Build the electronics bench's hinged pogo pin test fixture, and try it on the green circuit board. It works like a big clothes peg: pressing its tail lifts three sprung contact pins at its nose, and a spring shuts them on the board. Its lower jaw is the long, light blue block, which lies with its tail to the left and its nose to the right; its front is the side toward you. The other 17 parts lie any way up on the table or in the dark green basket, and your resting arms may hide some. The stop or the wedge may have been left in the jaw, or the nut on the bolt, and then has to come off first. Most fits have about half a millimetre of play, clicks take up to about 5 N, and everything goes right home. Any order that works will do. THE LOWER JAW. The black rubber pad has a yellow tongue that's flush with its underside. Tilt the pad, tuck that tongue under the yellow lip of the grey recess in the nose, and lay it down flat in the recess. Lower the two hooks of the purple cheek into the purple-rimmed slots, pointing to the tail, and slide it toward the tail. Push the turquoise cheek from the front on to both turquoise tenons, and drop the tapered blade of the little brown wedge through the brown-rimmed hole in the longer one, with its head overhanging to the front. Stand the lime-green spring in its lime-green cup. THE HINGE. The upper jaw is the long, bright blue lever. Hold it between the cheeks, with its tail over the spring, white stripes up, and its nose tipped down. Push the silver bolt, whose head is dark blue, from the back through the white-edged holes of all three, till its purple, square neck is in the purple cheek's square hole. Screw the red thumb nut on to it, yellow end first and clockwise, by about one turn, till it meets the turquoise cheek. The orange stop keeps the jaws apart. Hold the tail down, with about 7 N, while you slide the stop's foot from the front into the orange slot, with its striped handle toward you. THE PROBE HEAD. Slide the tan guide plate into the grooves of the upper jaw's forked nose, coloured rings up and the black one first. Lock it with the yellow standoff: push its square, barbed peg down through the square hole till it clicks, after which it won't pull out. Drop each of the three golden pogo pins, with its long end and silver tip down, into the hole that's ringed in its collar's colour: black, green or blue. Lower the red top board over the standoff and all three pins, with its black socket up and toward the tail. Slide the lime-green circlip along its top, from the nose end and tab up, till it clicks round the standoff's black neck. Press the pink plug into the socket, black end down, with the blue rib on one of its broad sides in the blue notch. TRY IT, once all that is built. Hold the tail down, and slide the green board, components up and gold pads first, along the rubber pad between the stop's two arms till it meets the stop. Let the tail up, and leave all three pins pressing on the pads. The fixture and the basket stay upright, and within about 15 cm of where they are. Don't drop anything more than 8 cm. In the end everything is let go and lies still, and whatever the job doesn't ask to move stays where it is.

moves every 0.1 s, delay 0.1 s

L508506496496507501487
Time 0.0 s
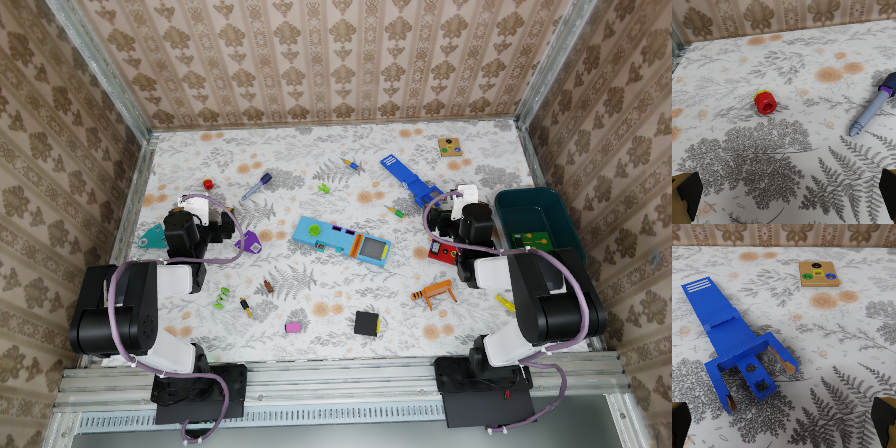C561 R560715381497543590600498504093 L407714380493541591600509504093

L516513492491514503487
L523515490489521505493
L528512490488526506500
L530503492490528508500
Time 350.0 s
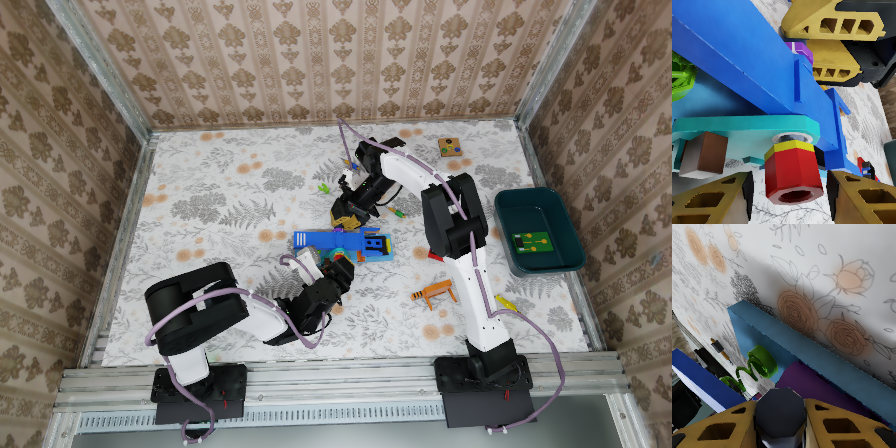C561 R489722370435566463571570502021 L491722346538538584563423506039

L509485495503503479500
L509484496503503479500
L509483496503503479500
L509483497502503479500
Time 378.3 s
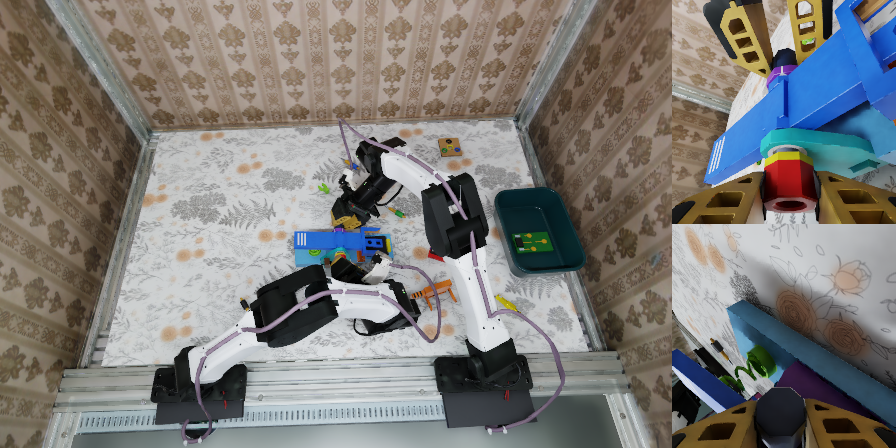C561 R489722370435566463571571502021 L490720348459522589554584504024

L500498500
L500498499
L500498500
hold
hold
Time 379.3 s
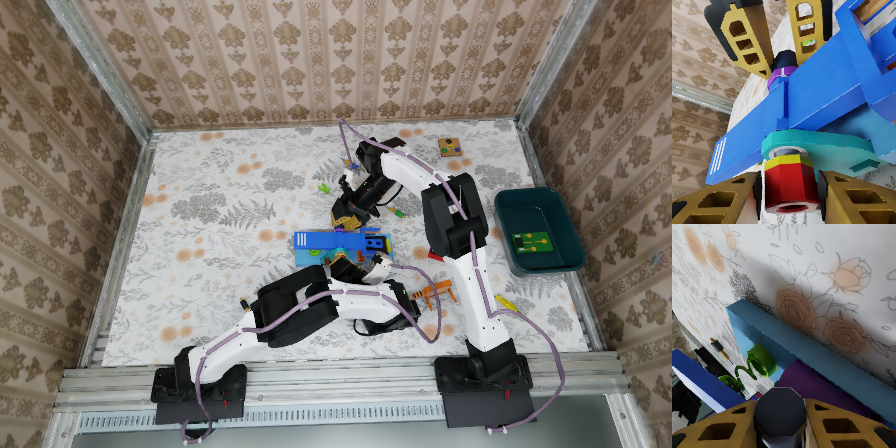C561 R489722369435566463571570502021 L490720348459522589554584505047

R501500502 L499500499
R501500502 L502503498500500493500
R501500502 L506506498500499485500
R501500502 L506506497500499481500
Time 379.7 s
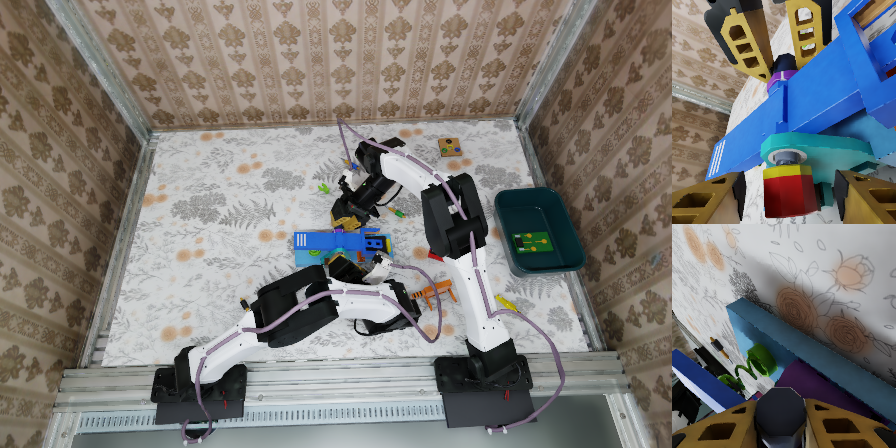C561 R489722369435566463571570502021 L491721348460522589556582505047

R501500502 L505503496500500479500
R501500502 L505497495500500478500
R501500502 L507493496499500476500
R501500502 L509492497499500476500
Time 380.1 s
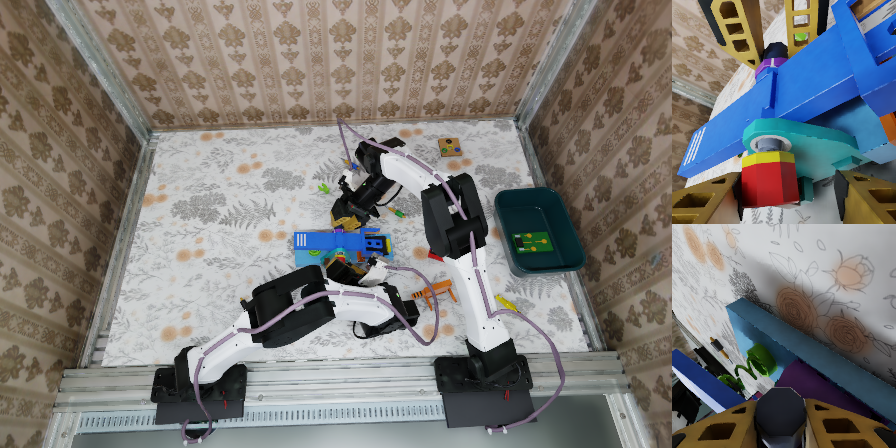C561 R489722369435566463571570502021 L490723347463526589568573507047

R501500502 L508494497498500477500
L507495497498500477500
L507495497498501477500
L507495498499501477500
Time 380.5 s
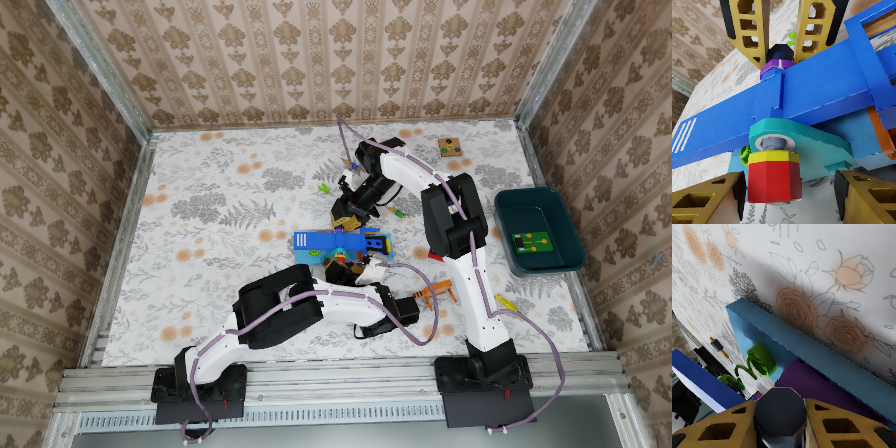C561 R489722369435566463571570502021 L490723347467531589579561508047

L508494499499501476500
L509493499499501475500
L509493500499501475500
L509492501499501475500
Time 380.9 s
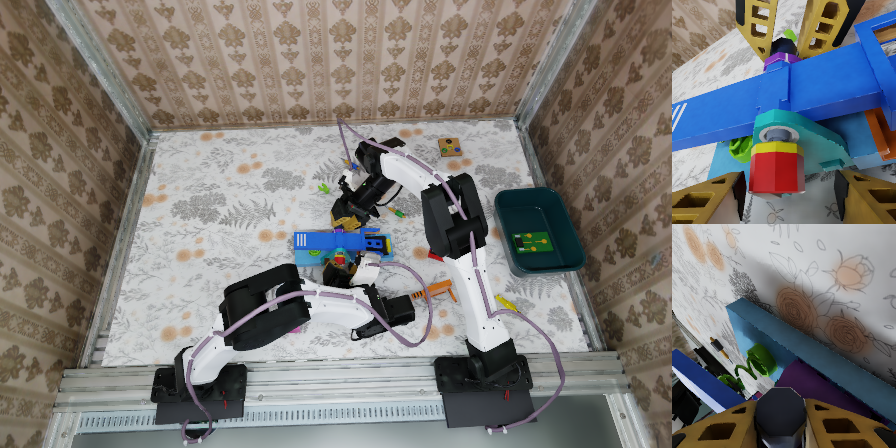C561 R489722369435566463571570502021 L490723346472536589588547509047

L509492502499501475500
L509492502499502475500
L509492502500502475500
L510491502500502474500
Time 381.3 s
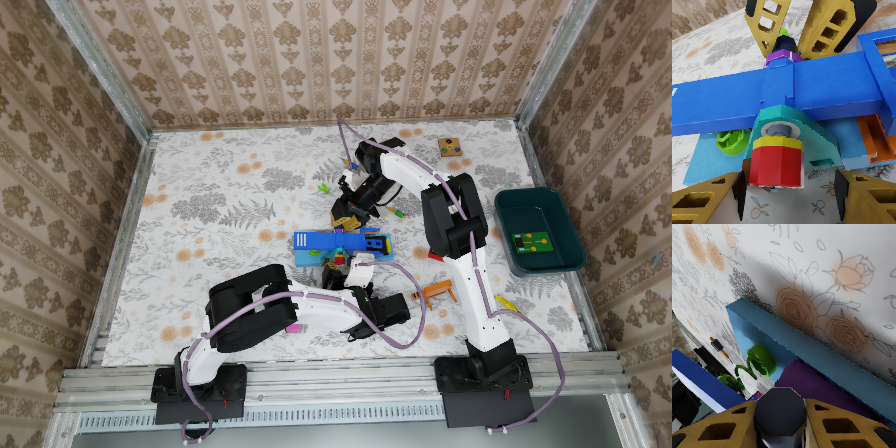C561 R489722369435566463571570502021 L490723345479539590595531508047

L511490503500502474500
L511489503500502473500
L510488504500501473500
L510488505500501473500
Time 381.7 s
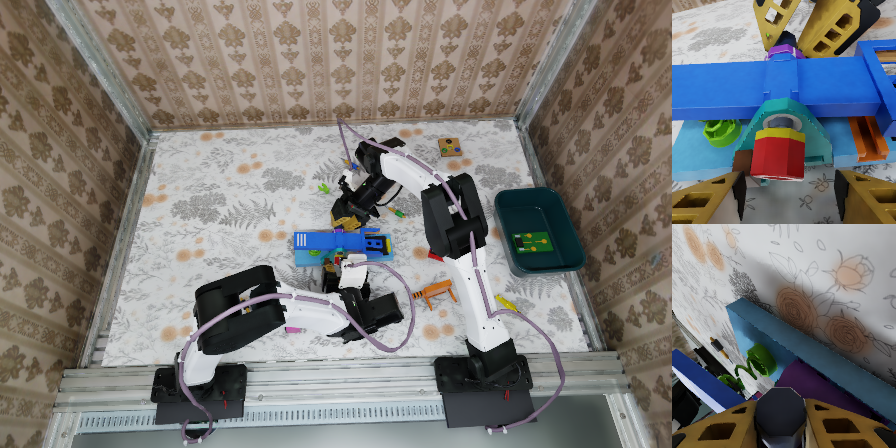C561 R489722369435566463571570502021 L491723344487542590599515508047

L510487506500501473500
L509487505501501472500
L510487505501501471500
L510486505501501470500
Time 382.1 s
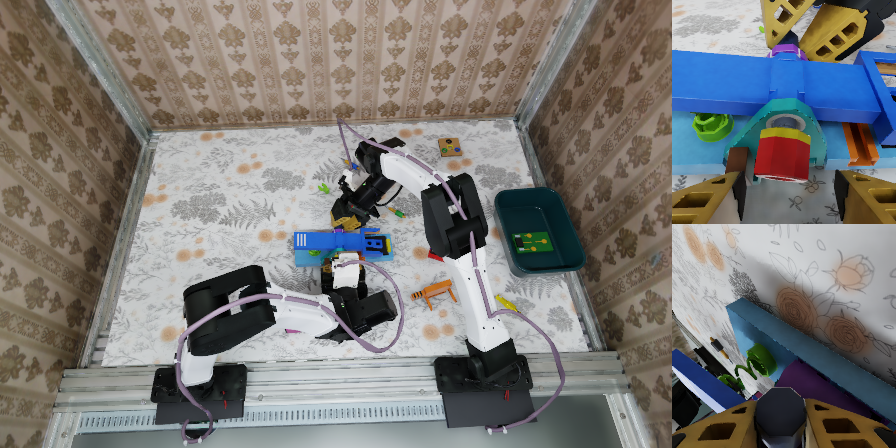C561 R489722369435566463571570502021 L490723345494543590600498508047

L511485506501502470500
L511483506501502470500
L512482506501502470500
L512481506502502470493
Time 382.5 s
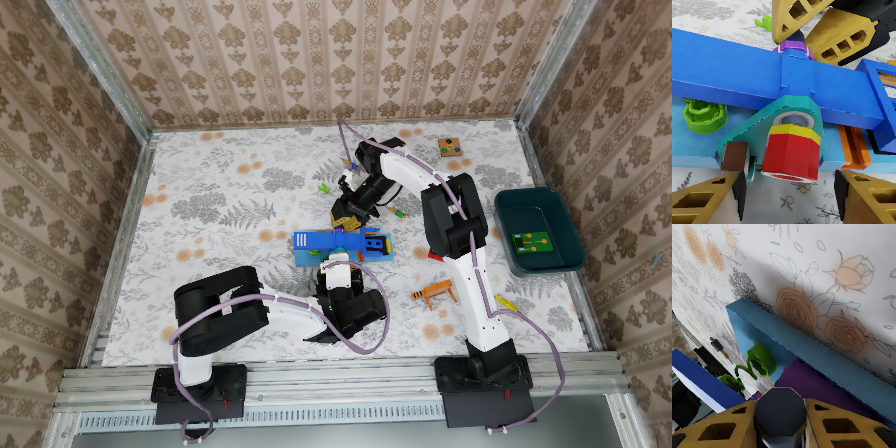C561 R489722369435566463571570502021 L490724345501543590598483508047

L512481506502502470493
L509483505501502472495
L507483506501502473500
L507483506501502474500
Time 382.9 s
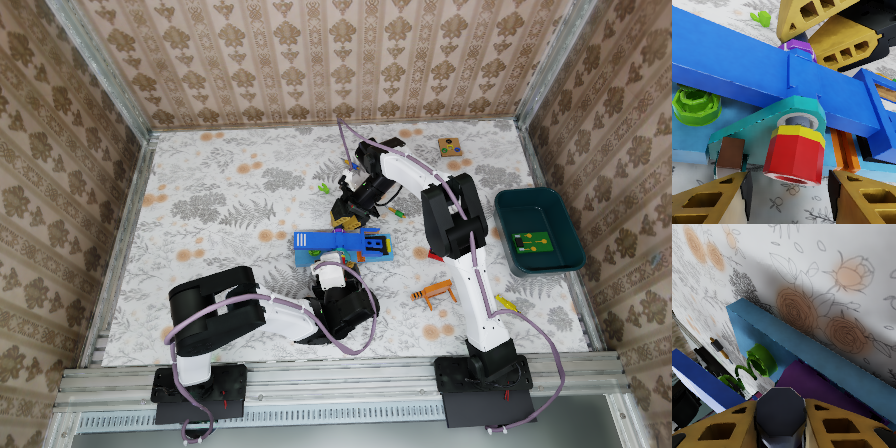C561 R489722369435566463571570502021 L490724345507542590594468508040

L508482506502502473500
L508483506502502476500
L506484506502502479500
L505484507502502482500
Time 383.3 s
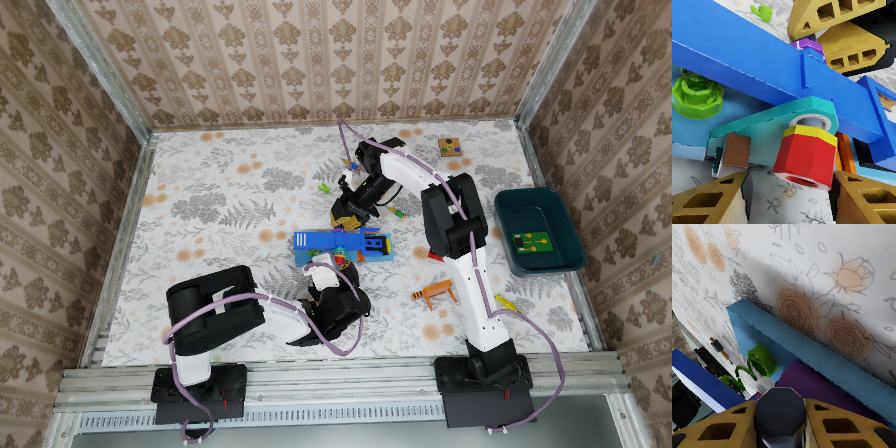C561 R489722370435566463571570502021 L489725346512541590590457508040

L505484506502502485500
L505484506502501487500
L505484505502501489500
L504484505502501489500
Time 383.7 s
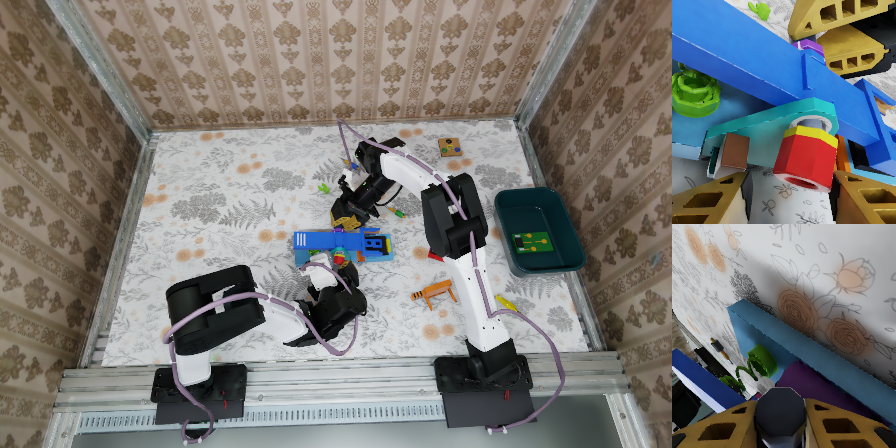C561 R489722370435566463571570502021 L490725346514541590588454508040

L504484505502501489500
L504484505502501490500
L504485505502500492500
L505486505503499493500
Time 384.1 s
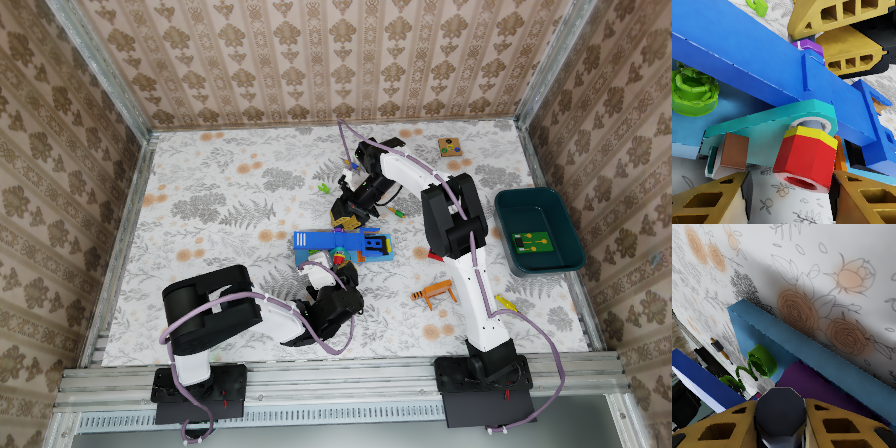C561 R489722370435566463571571502021 L490724346517541590586450507040

L504488504503499494500
L504495500
L503499498
L502501498
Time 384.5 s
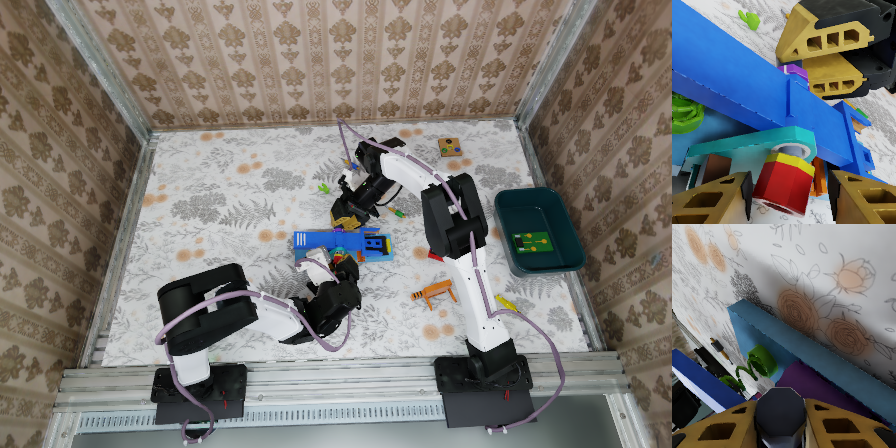C561 R489722370435566463571571502021 L490721348518537591582444507040

L501502497
L500502498
L500502499
L500502499
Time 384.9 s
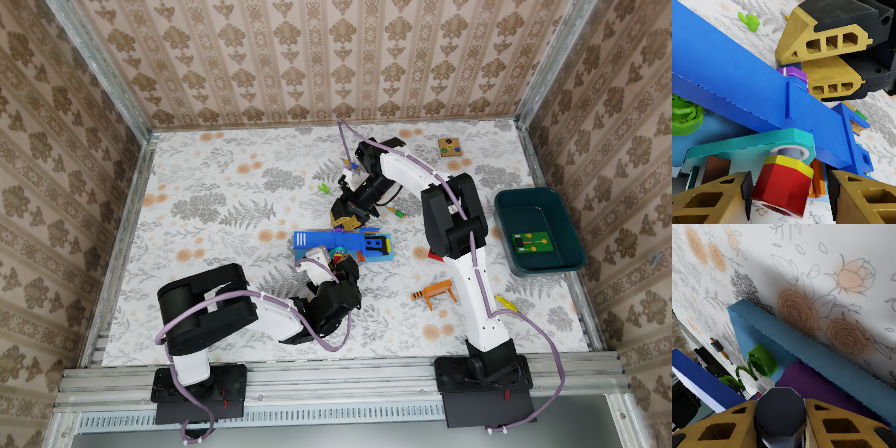C561 R489722370435566463571571502021 L490721348518537591583444507040

L500502499
L500502499
L500502499
L500502499
L500502499
L500502499
L500502499
L500502499
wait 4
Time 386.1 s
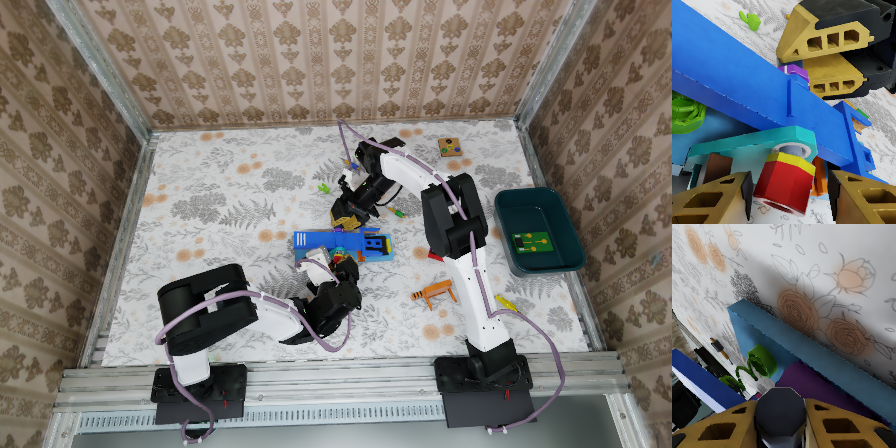C561 R489722370435566463571571502021 L490721348518537591583445507040

hold
L502500499500501496500
L502500498500501491500
L502500498500501492500
L502501498500501492500
L502502498500501494500
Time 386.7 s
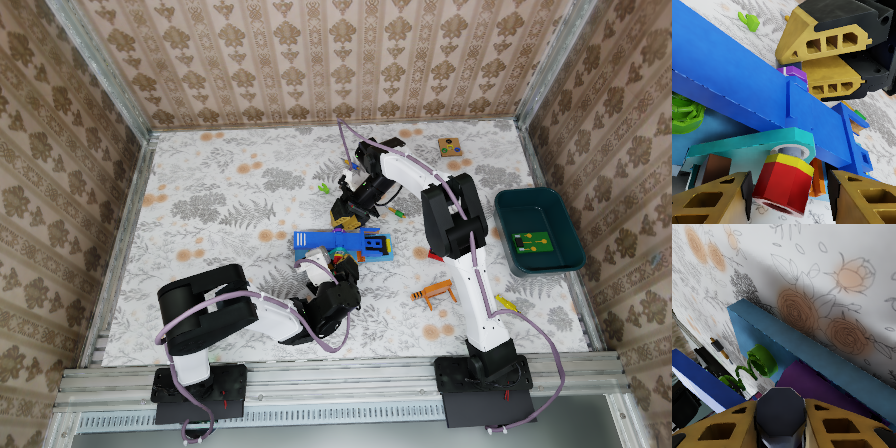C561 R489722370435566463571570502021 L490720348518536591582443506040

L501502498500501494500
L501504498499501495500
L500504498499501496500
L501504499499501497500
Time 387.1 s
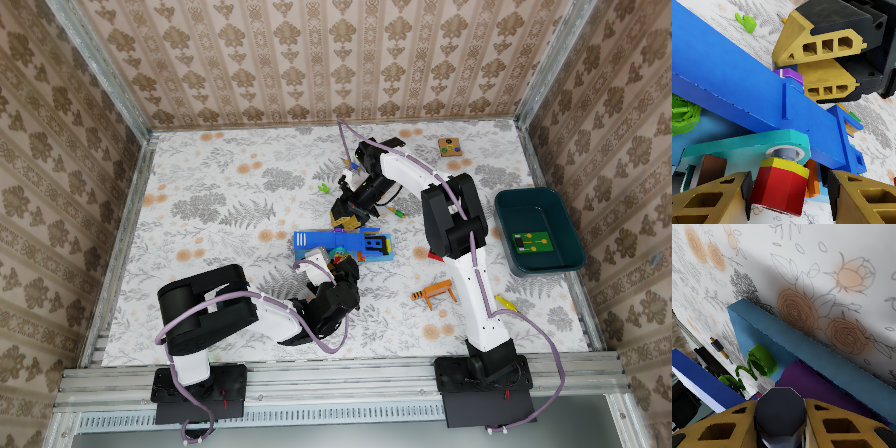C561 R489722370435566463571570502021 L490720348519535592580441506040

L501504499
L501504499
L500504499
L500503500
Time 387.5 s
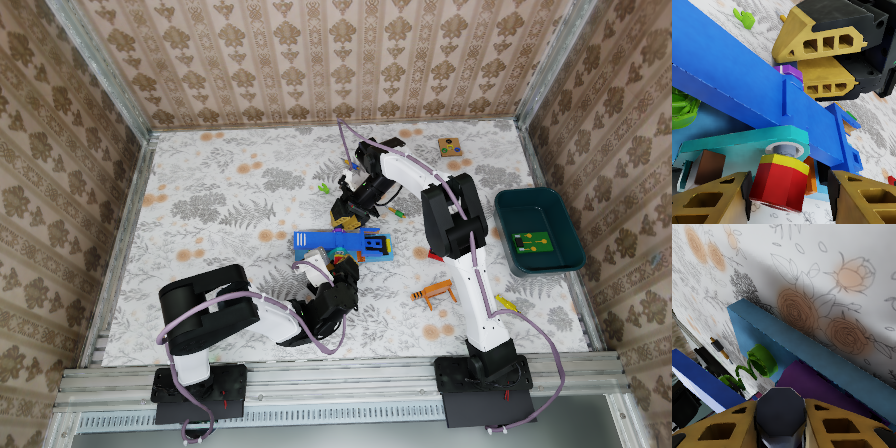C561 R489722370435566463571570502021 L491720348521535591579439506040

hold
hold
L499500500500500500472
L499500500500500500472
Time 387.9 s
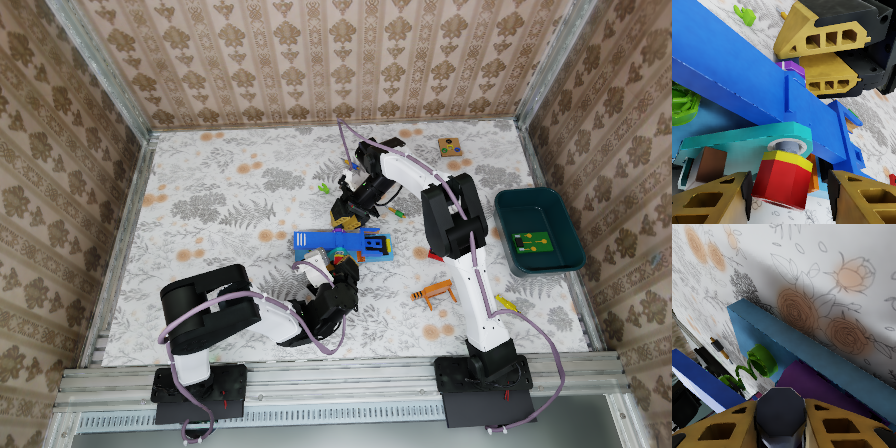C561 R489722370435566463571570502021 L491721347521535591579439506027

L499500500500500500485
L500499501500500500486
L500499501500500500486
L500499501500500500486
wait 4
L503499499500504501490
L507499498500509502490
L507499498500512504490
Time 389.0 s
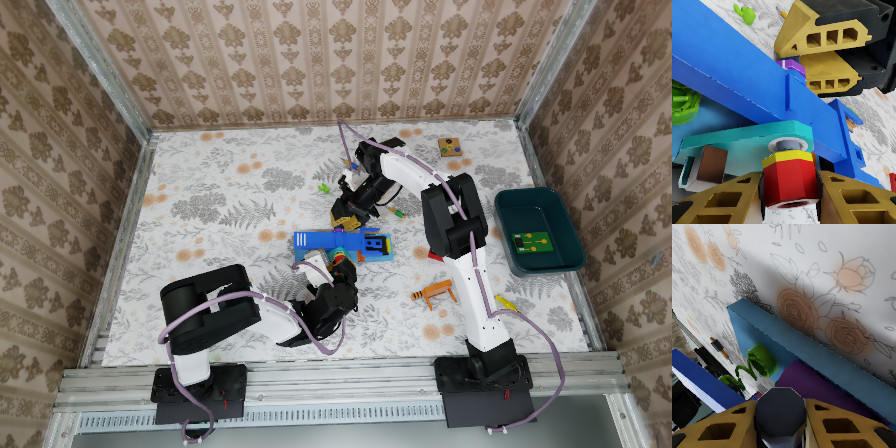C561 R489722369435566463571570502021 L491721347523535591579439504026

L506499498500513505490
L497506498498511511490
L489512498497509516490
L488513497497507515490
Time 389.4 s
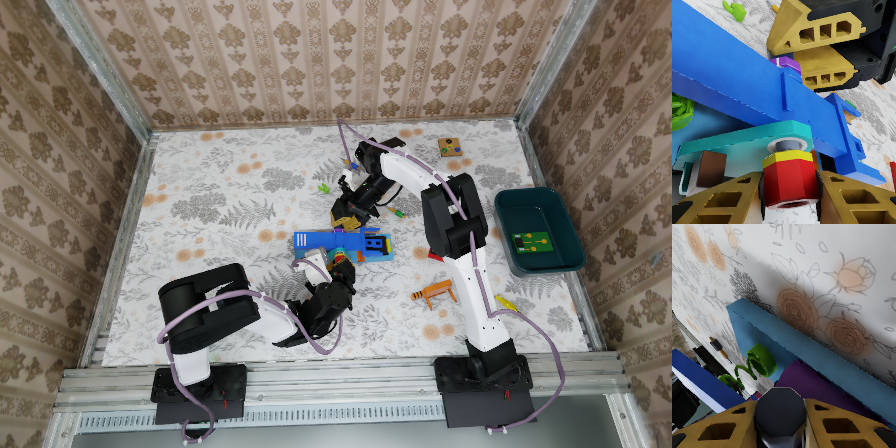C561 R489722369435566463571571503021 L491721347527536589582443498026

L488512497497504519490
L489512496497503522490
L489510496496502525490
L489510496496502528490
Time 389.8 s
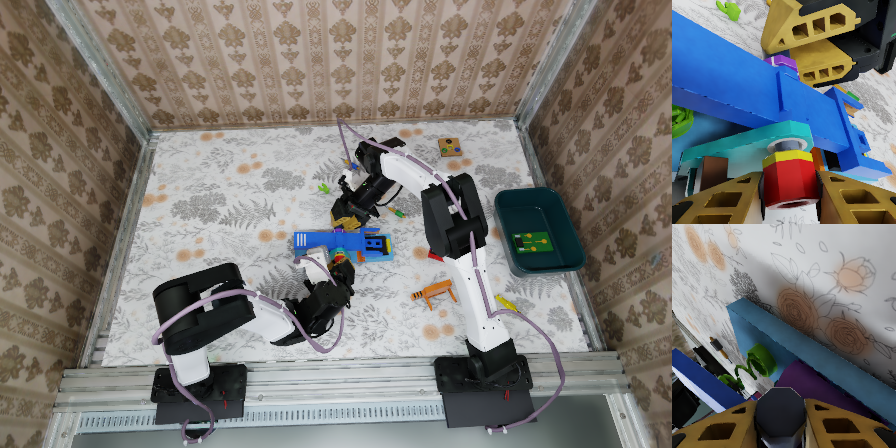C561 R489722369435566463571571503021 L491721347527539588587450496026

L488509496497501529490
L487509497497500530490
L487508497497500530490
L486507497497500531490
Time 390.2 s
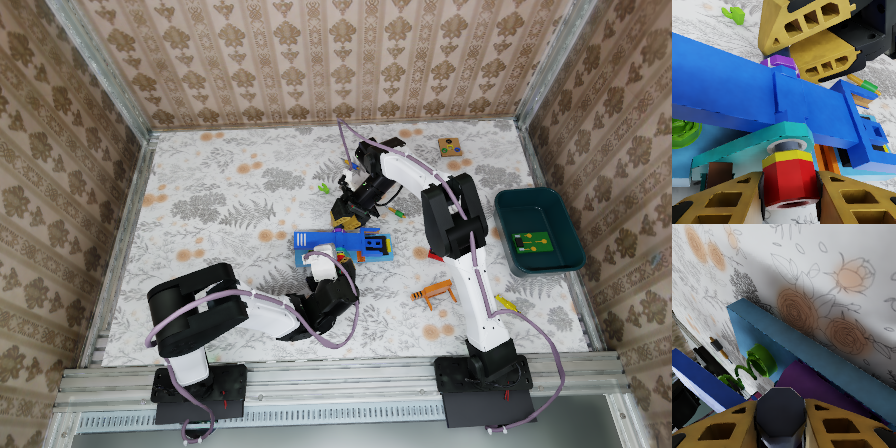C561 R489722370435566463571571502021 L490721348519544588594466497026

L486507497497501531490
L486506496497501531490
L486505496497500531490
L486505496498500531490
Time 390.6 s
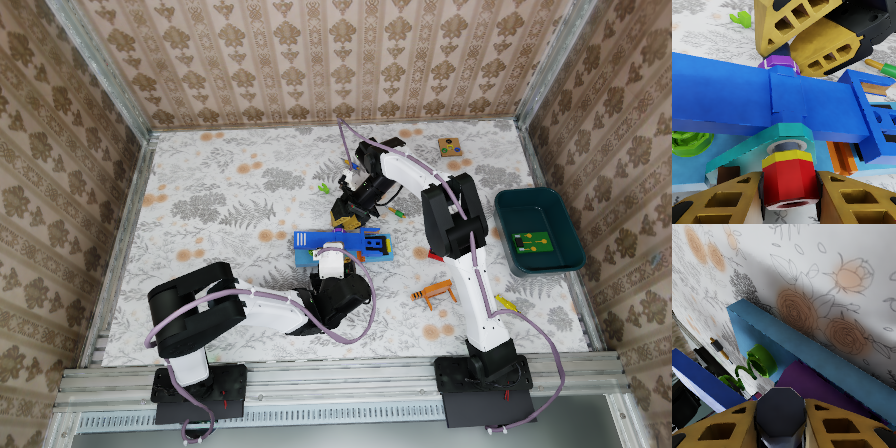C561 R489722370435566463571570502021 L490721348511550586599485496026

L485505496498500532490
L485504497499500532490
L486503497499500532490
L486503497500500532490
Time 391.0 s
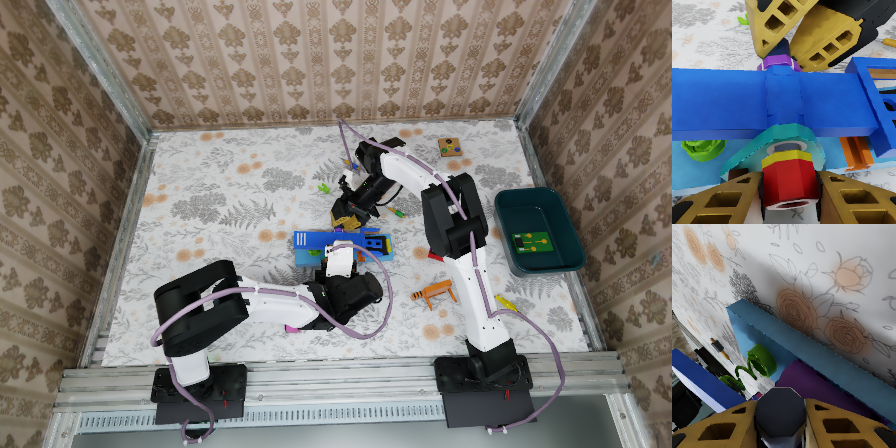C561 R489722370435566463571570501021 L490721348499553585600508496026

L486502497500500532490
L486501497500500531490
L486500497499501531490
L486499497499501531490
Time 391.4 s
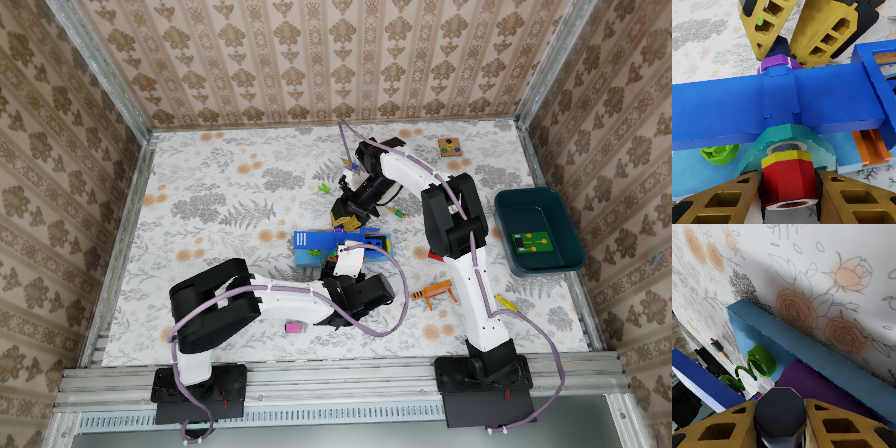C561 R489722370435566463571570501021 L490721348490552585597525496026

L487499497499501532490
L487498497499501532490
L487497497499501532490
L487496497499501531490
